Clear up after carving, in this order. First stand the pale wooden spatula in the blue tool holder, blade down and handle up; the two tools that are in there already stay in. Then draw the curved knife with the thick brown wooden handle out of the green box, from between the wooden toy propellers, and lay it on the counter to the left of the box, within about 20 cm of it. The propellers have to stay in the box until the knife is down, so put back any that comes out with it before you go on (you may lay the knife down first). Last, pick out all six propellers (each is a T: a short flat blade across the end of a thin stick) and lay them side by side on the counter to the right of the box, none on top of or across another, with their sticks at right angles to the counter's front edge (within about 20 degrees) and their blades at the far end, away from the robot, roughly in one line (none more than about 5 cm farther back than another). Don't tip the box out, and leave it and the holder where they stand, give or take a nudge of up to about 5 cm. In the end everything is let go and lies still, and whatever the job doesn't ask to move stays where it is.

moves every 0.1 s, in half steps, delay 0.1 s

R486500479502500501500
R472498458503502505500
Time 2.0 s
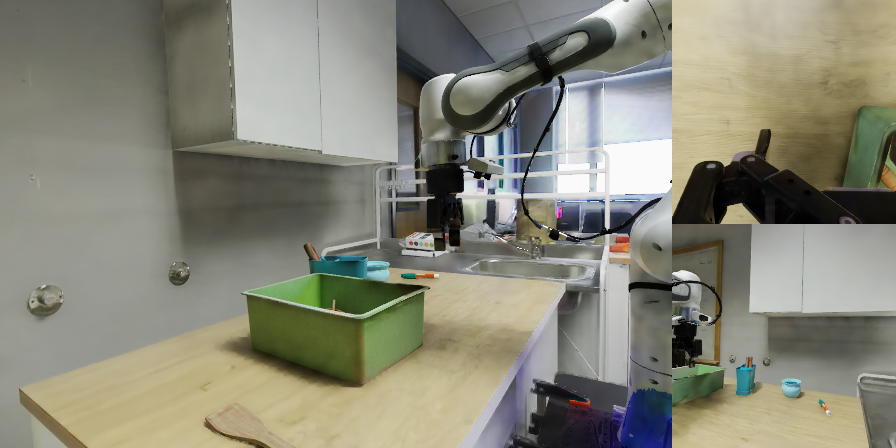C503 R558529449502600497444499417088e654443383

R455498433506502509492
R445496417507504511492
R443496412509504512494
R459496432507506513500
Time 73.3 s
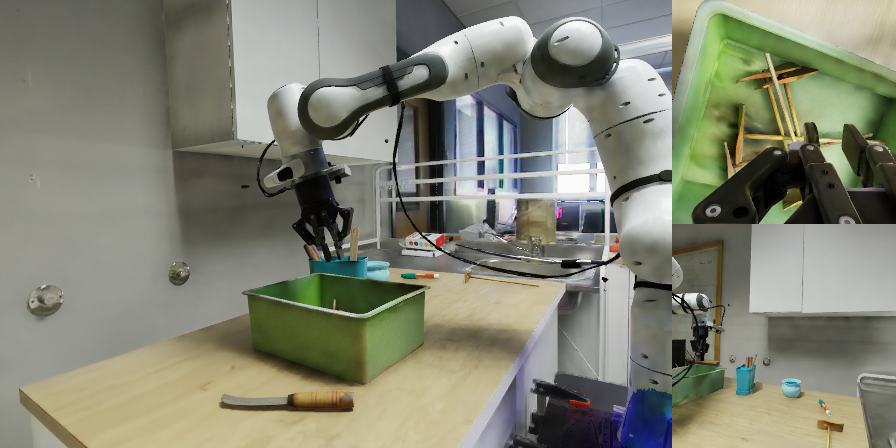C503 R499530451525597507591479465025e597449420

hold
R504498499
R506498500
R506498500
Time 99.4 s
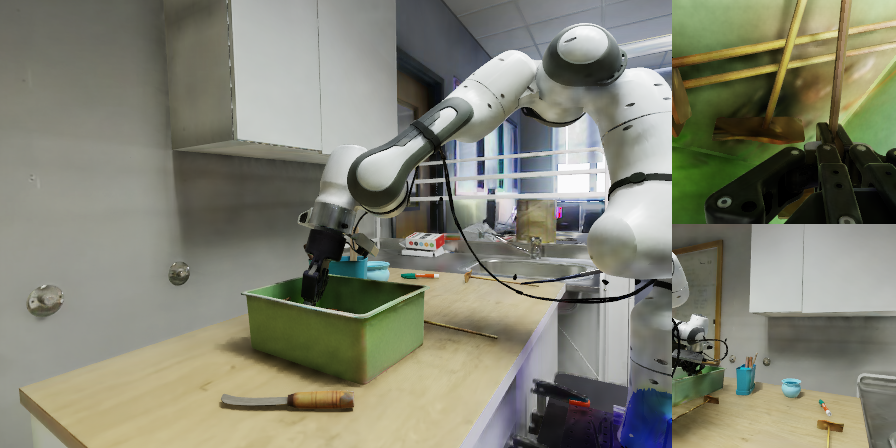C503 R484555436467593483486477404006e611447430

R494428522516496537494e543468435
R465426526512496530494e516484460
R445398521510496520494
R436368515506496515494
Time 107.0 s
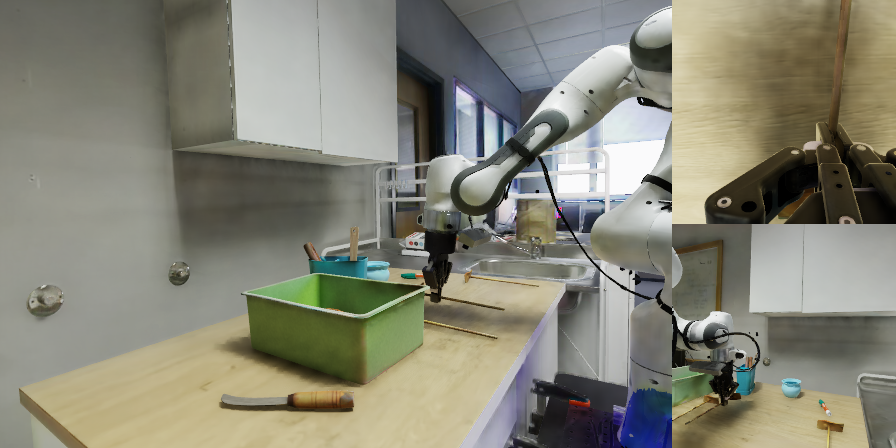C503 R560565488492599506440500420006e652445423

R494522502
R494520502
R494518500
R494516500
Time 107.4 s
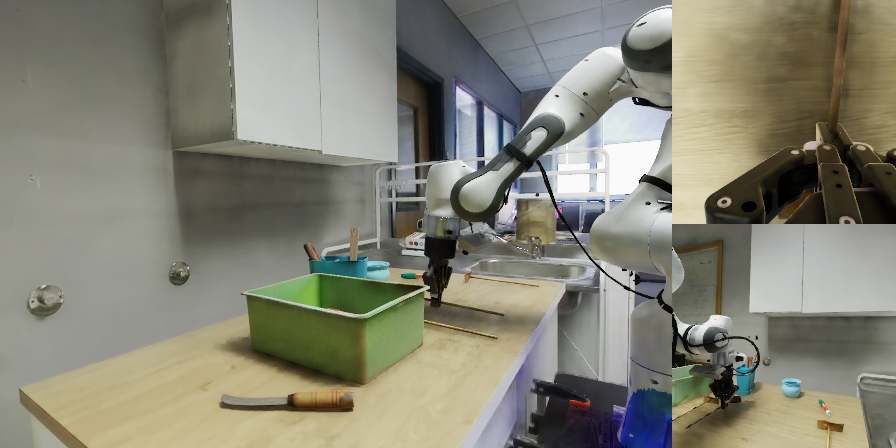C503 R560568488492599507440501420006e650444424

R494512500501498502519
R493508498501496502519
R493504498501496502518
R493504496501496502508
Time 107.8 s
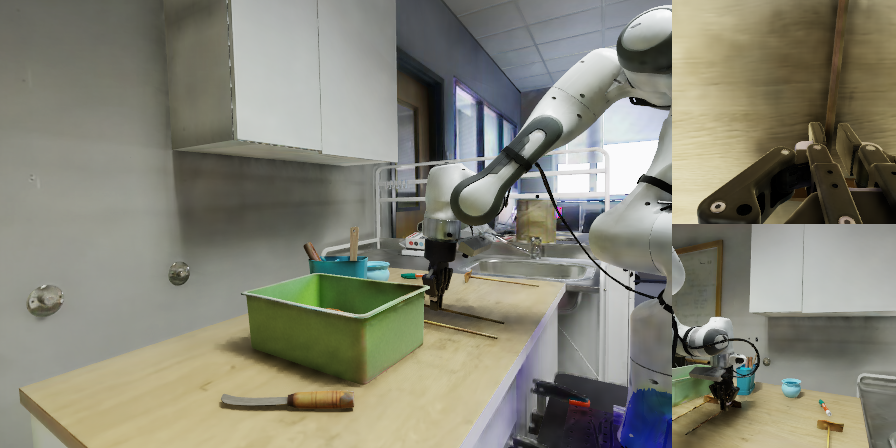C503 R561569488492599507440501420021e648444424

R493504496
R493504496
R495502497
R498502499
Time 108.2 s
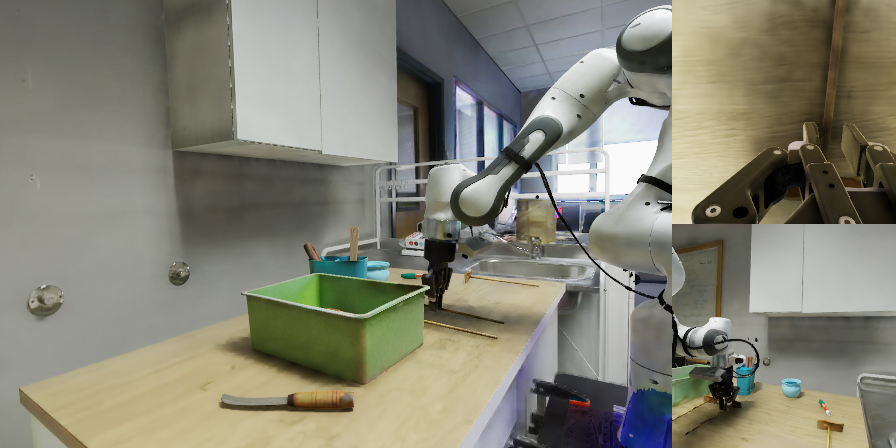C503 R560569488492599508440501420025e648444424

hold
hold
hold
hold
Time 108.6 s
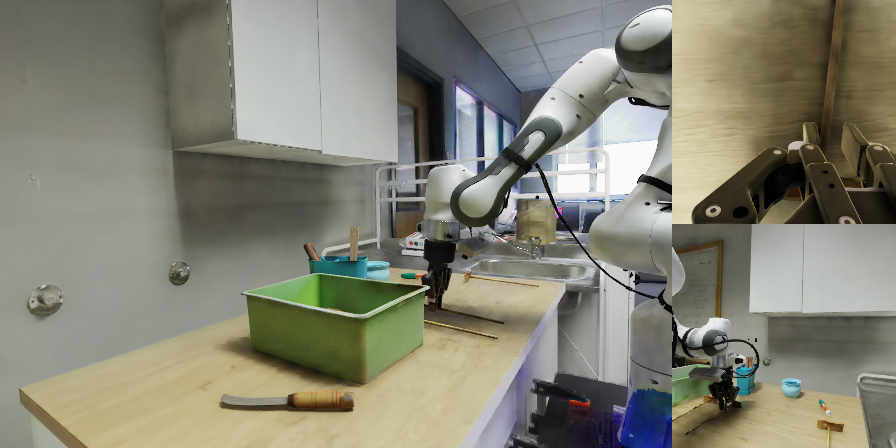C503 R560570488491599508441501419025e648444424

hold
hold
hold
R498474499
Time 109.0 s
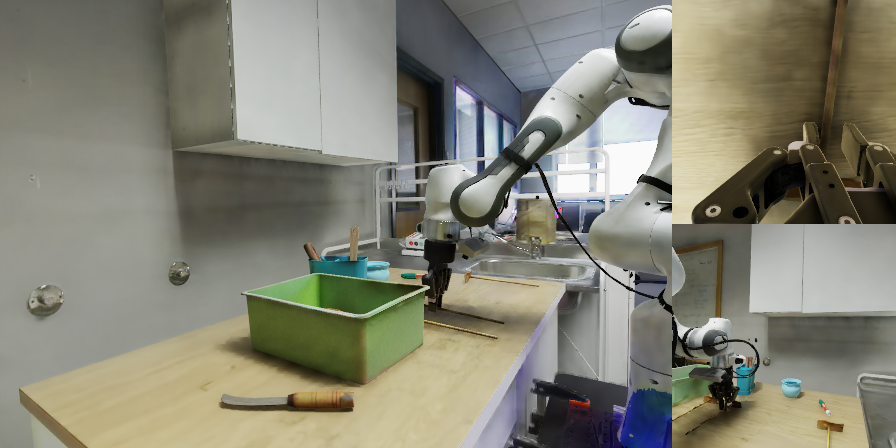C503 R560570488491599508441501419025e648444424

R498450499
R482410488499500498500
R467378478499498496500
R443362463498498494500
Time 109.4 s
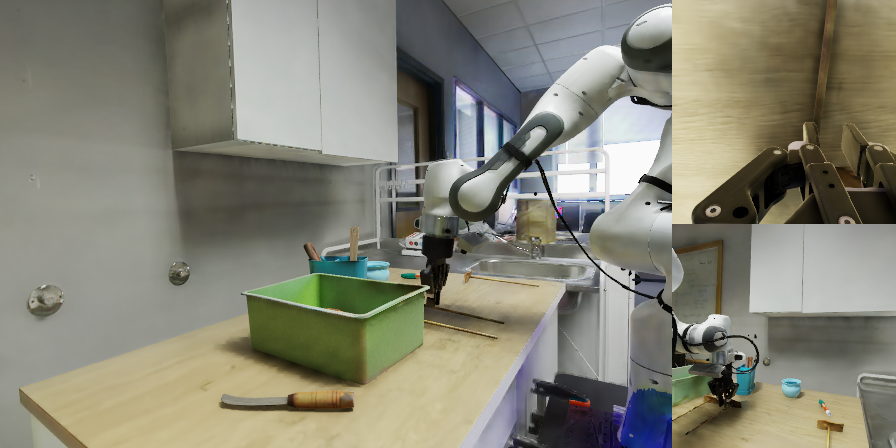C503 R558565487491599508443502418025e649444423

R428362453500498492500
R425386450501498489500
R428412453501500489500
R432430456501502489500e460492504
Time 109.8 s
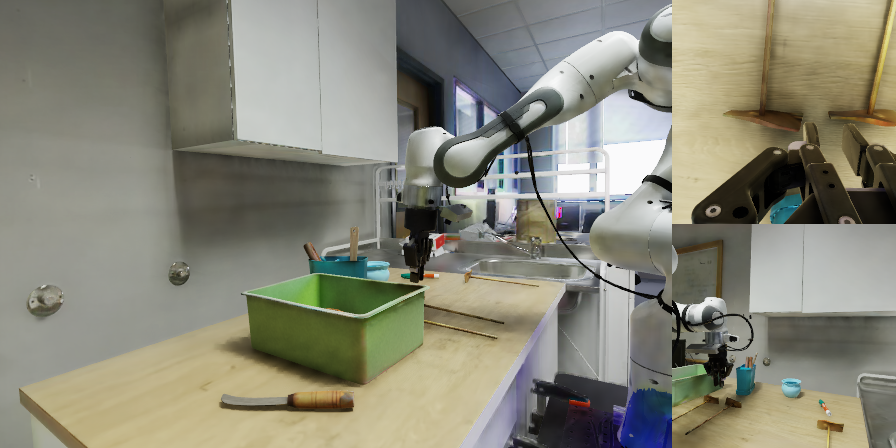C503 R546548479492599507447502415025e651444422

R456450474503504489500e464494503
R455458477503504489500
R448460477503504487500
R438460471503504487500
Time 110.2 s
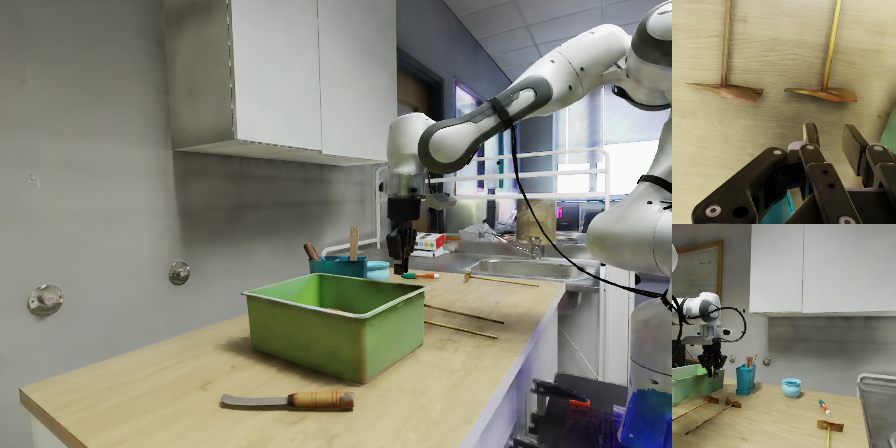C503 R536542472494600506450503413025e646443423

R449466480505504486500
R445470479507504486500
R442474478507504486500
R433474472507502486500
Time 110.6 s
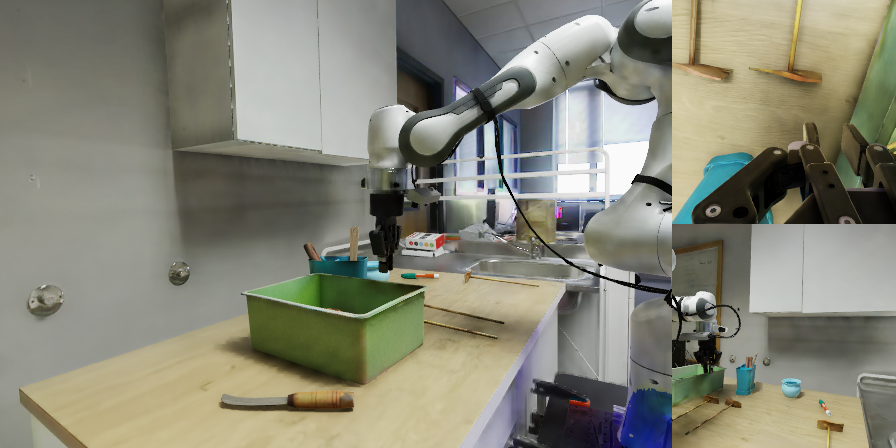C503 R526540466496600506453504412025e637441421

R448476483505502486500
R446478483507502486500
R442480482507500486500
R434480476505498486500
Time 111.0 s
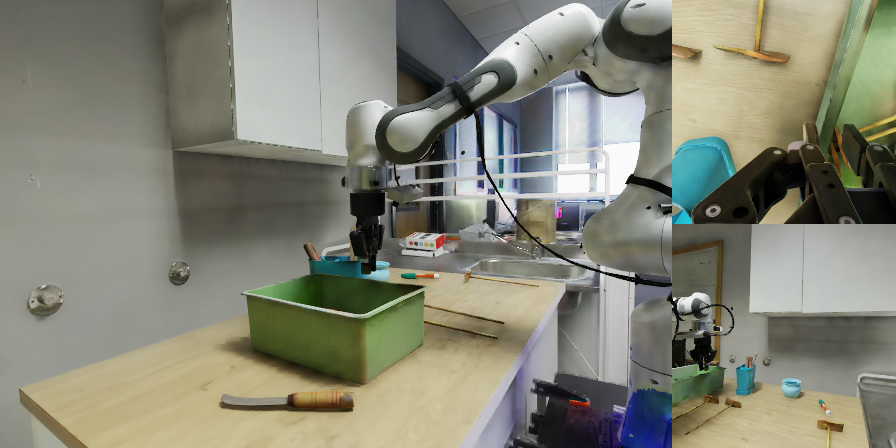C503 R516539459499600508454506411025e625440415

R446480485505498486500
R444482484507498486500
R440482483506498484500
R431482475506496484500
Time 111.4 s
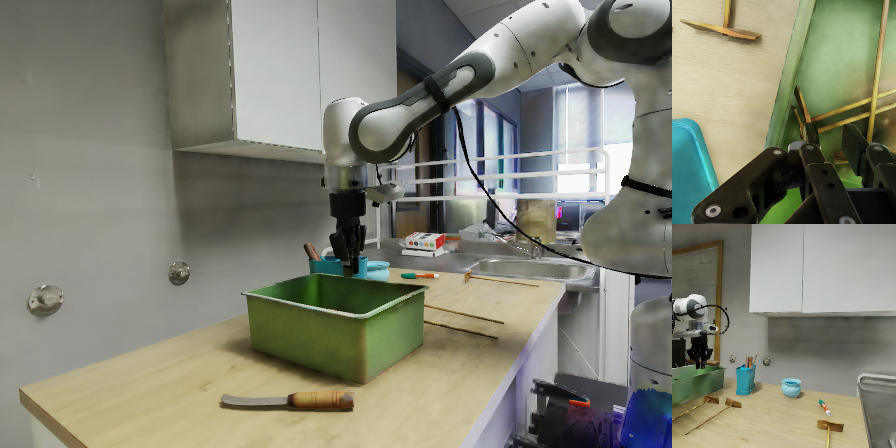C503 R506539453501600508457508410025e614441407

R444482484507498486500
R440482479507496486500e403536422
R437484473506496484500e401544425
R435480472506496484500
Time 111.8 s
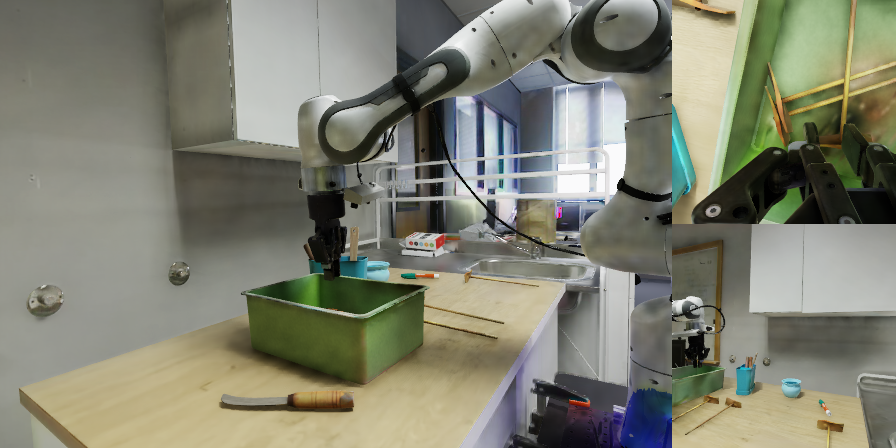C503 R496539447504599509460510409025e602444398

R443480480509496485500
R450482484507498488500
R460484490503500489500
R467482494501502489500
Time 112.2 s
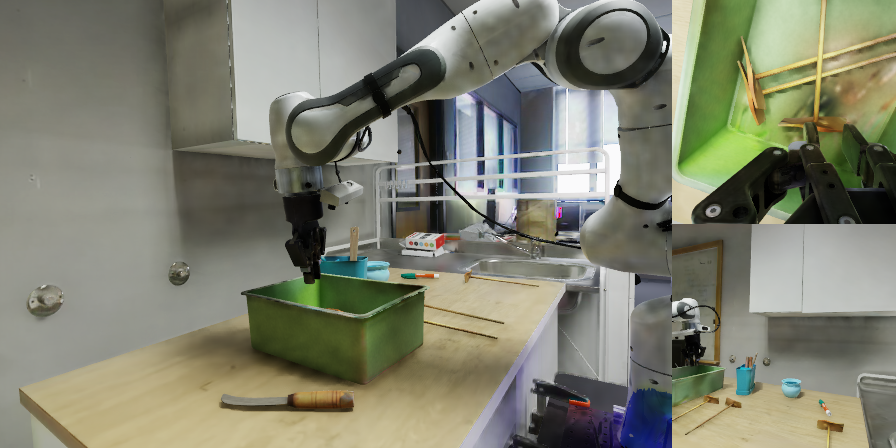C503 R487539442507599513463515408025e591449390

R475480498500504492500
R482478501498504492500
R486478502498504494500
R488478501498504494500
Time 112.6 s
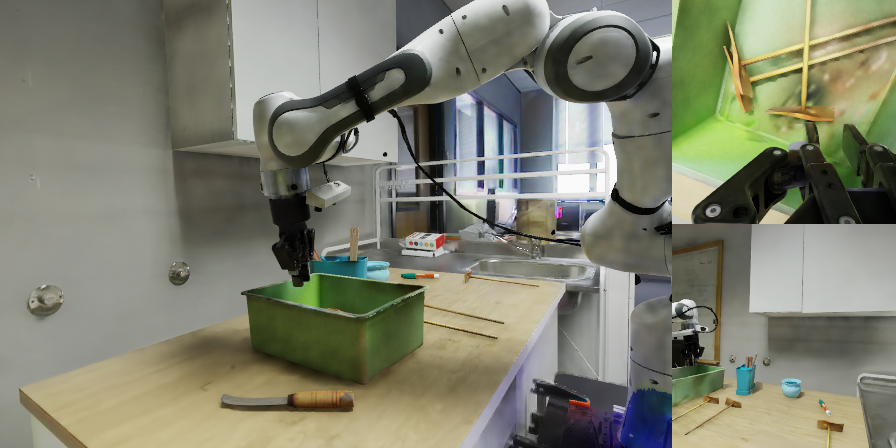C503 R482539439509599514464516408025e586453387

R490478501498504494500
R490478501497504495500
R492478502497504495500
R497478505497504495500e482512503
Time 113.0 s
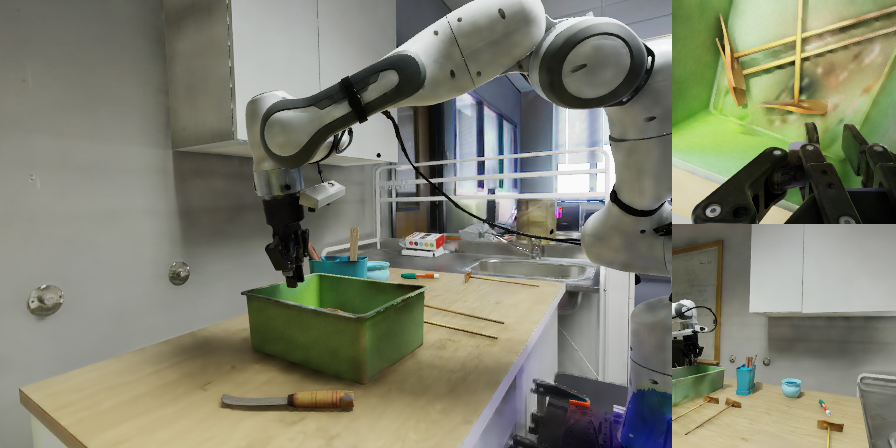C503 R479539438509599514465516408025e584454386

R502478508498504494500e486510504
R505476511498504494500
R507476513498504494500
R509474512498504494500
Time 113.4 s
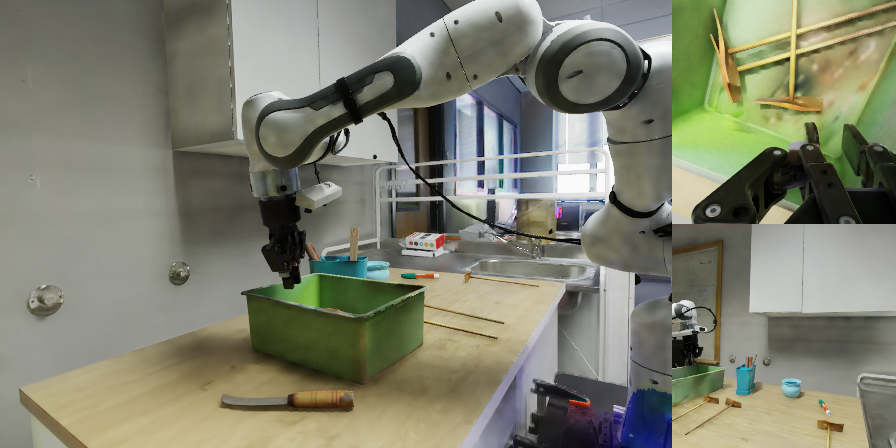C503 R478540437509599514465516408025e583456386

R510474514498506494500
R509478512499504496500
R506486509
R505494503
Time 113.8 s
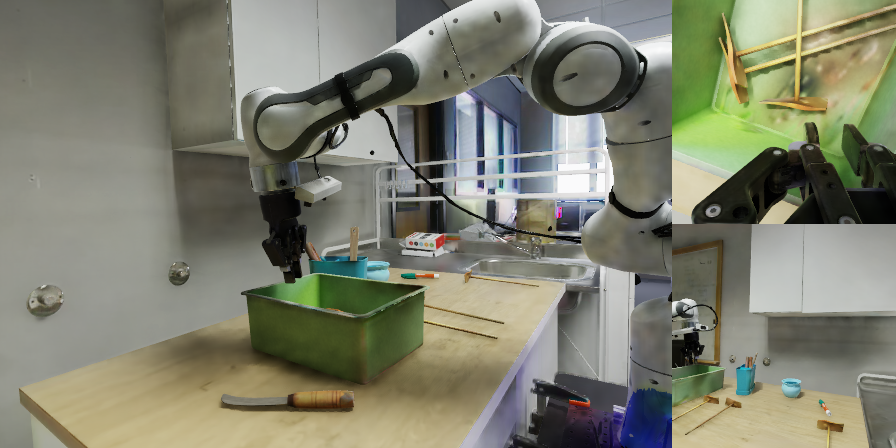C503 R479537439511599513464516408025e582456386

hold
R501502498
hold
hold
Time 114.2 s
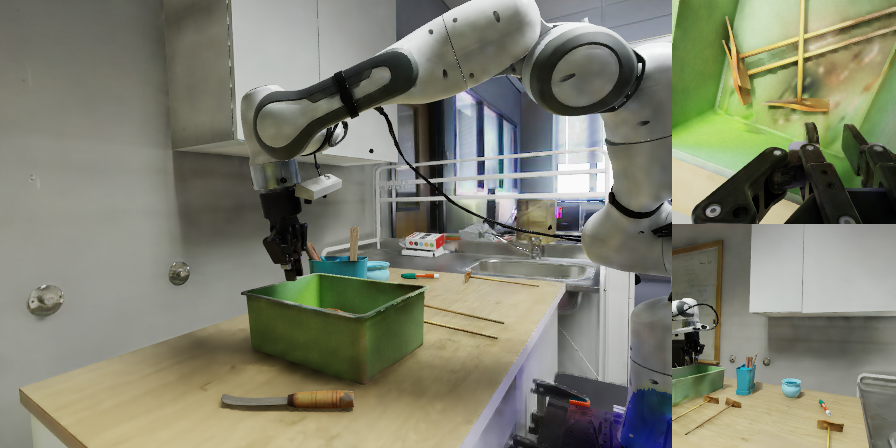C503 R479536439512598513464516408025e582456387

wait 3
R507520504494500502500
R516538512491502505500
R526564520485502506500
R532584529480500510500
R535588530478500512500
R530594521481500513500
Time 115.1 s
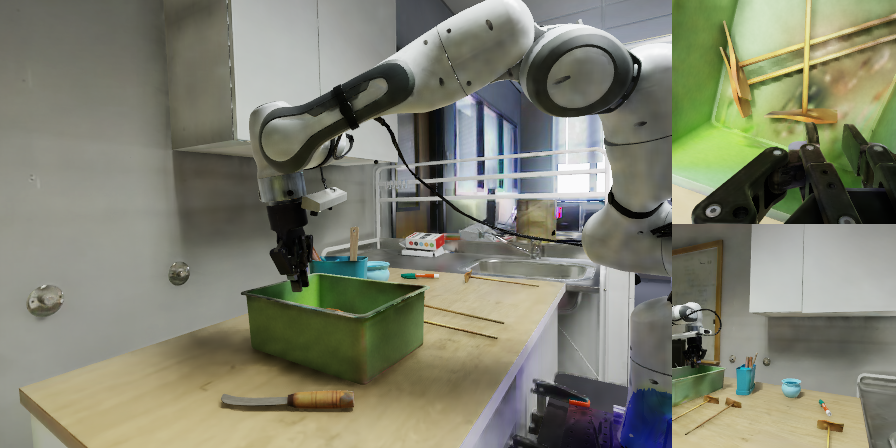C503 R482544442512599508463512408025e582456388

R525590510485500512500
R520582499486498510500
R516568492488498509500e502498499
R510558491492498508500e501500496
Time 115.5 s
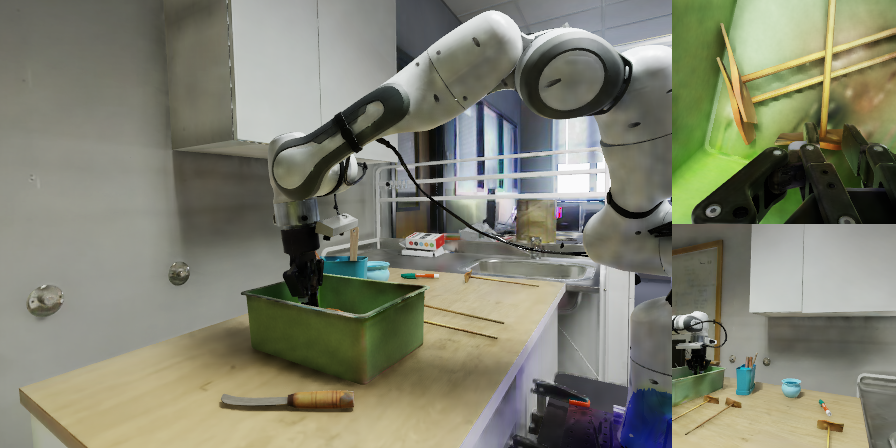C503 R486557446509600501462504408025e581456389

R505550495496500507500
R503544497
R501540498
R501536498
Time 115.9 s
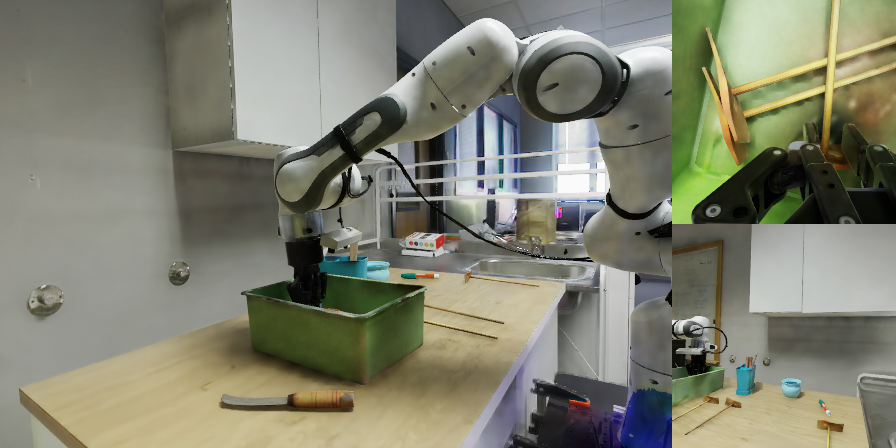C503 R487563445508600498462501408025e580457389

R501534496
R501532496
R501532496
R501530498
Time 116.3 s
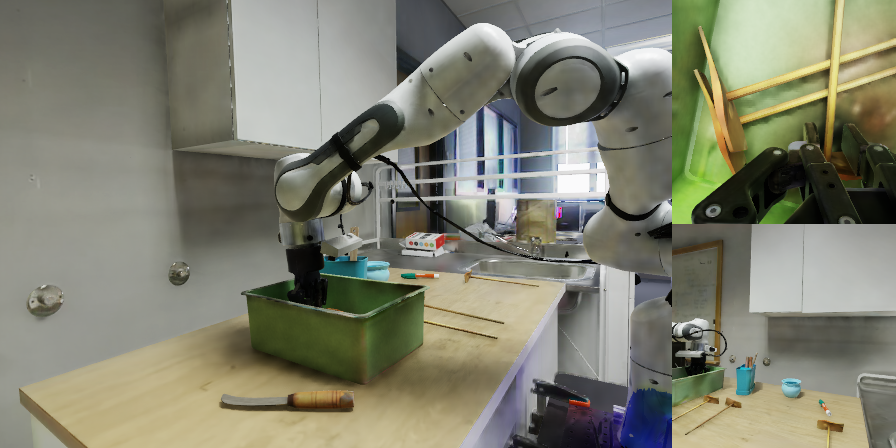C503 R487566445508600498462502408025e579458388

R501524498
R502518499
R500514500
R499512498
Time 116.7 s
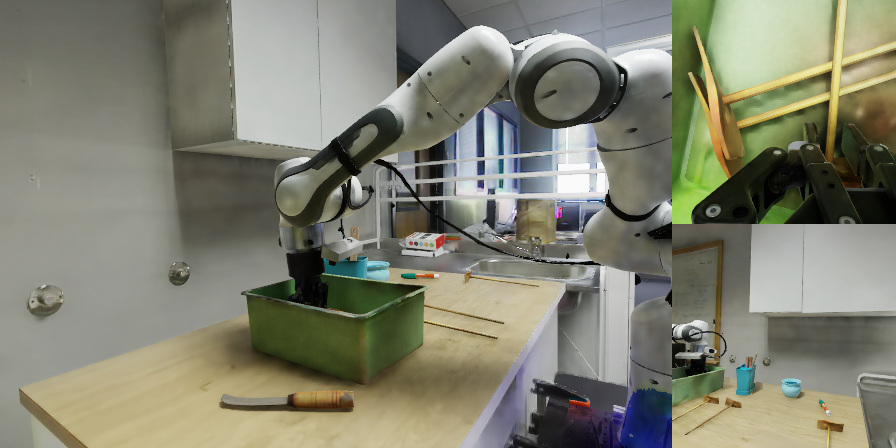C503 R487568445508600499462502408025e578459388

R499512498
R501510498
R503506497
R503500495
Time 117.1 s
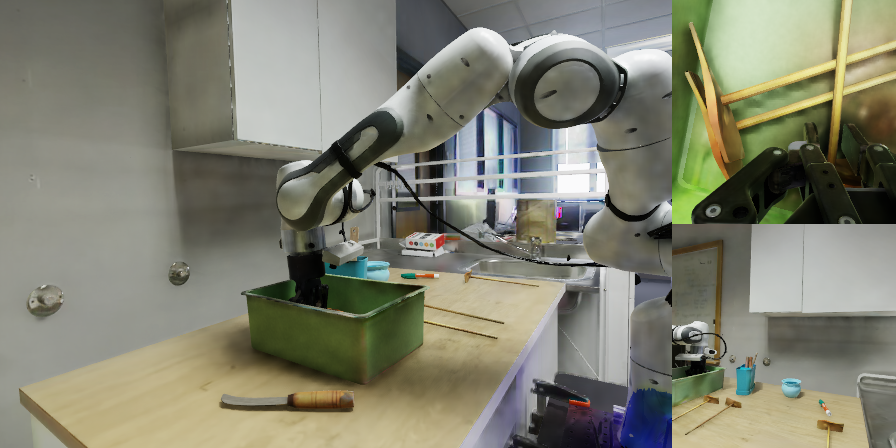C503 R487570445506600499462501408025e578459388

R501496496
R500494494
R501494496
R501494496
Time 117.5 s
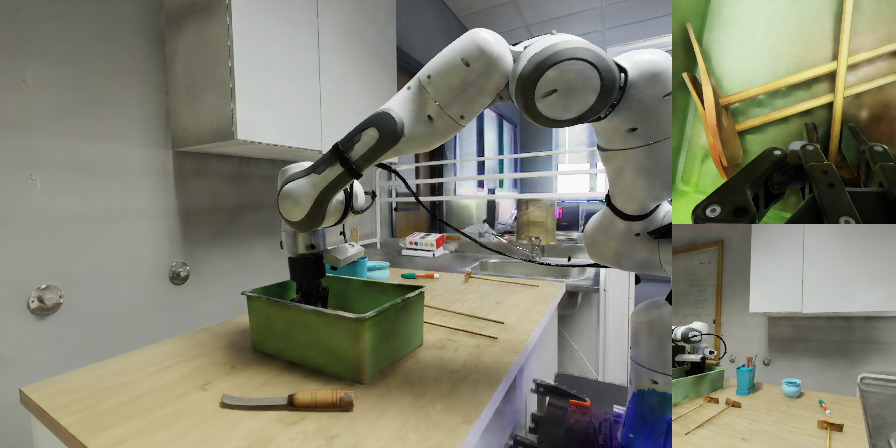C503 R487570445506600499462501408025e578459388

R501496498
hold
hold
hold
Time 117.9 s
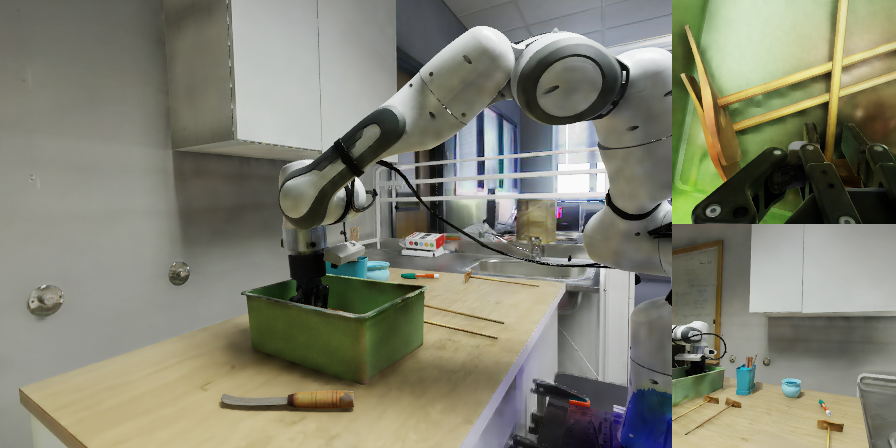C503 R487569445505600498462500408025e579458389

hold
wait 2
R501502502502500499475
R501502502502500499475
R501502502502500499479
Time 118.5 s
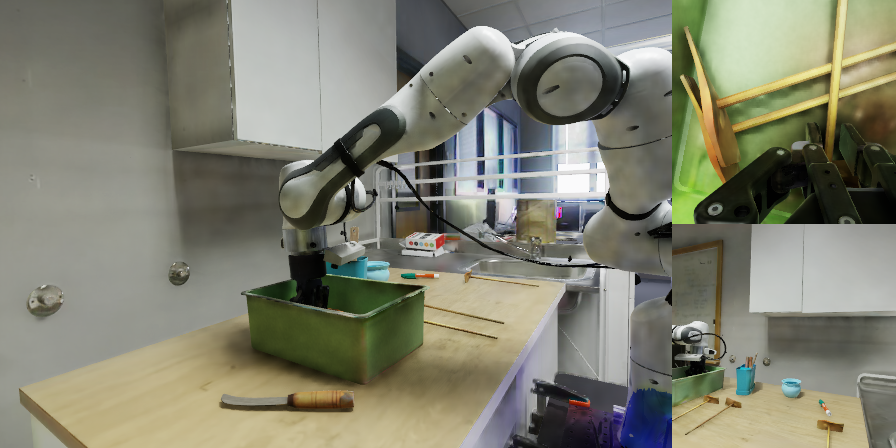C503 R487569444505600498462500408017e579458389

R501500502502500499489
R501500502502500499494
R501500502502500499494
R501500502502500499494
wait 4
R501482502
R501464502
